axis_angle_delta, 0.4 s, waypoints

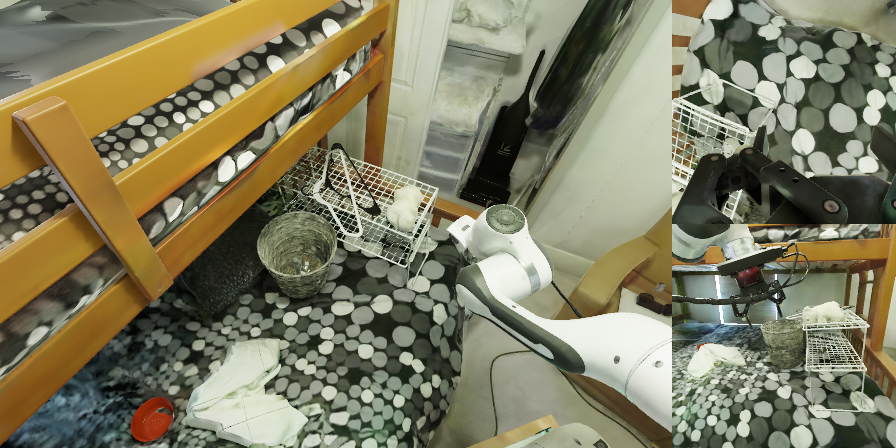R 453 -79 407, 26 -20 -95, -86 41 -32, 88. Camera 21 418 1213, 65 -19 -74, -28 -96 0

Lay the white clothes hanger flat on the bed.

position: 4.9 4.0 0.7; rotation: -0.24 -0.08 0.97 21.3
